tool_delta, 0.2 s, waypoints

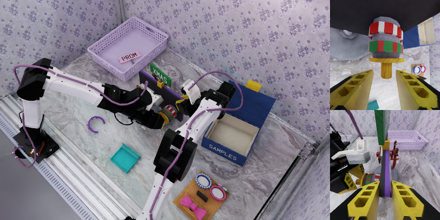R 57 881 645, -66 47 58, 66 0 75, 19. L -34 957 590, 64 77 8, 66 -49 -57, 42. Camera 1057, 0 82 57, 100 1 0

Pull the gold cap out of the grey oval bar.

R500500500500500500499 L512504503497503499499
